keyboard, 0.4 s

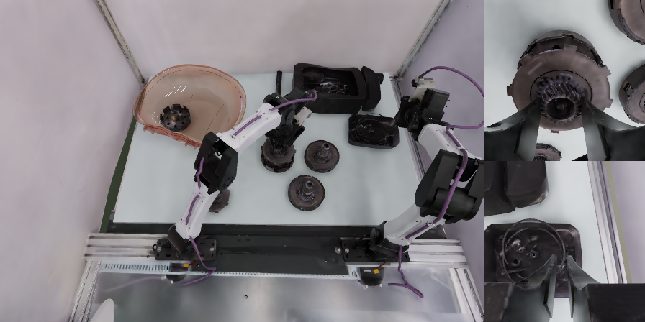R 510 817 588, 14 59 80, 98 1 -18, 12. L 88 855 506, 18 97 19, 73 0 -69, 44. Camera 950, -5 88 46, 100 6 0

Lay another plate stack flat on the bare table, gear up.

R> x1 L> d1 r9 s1 x44
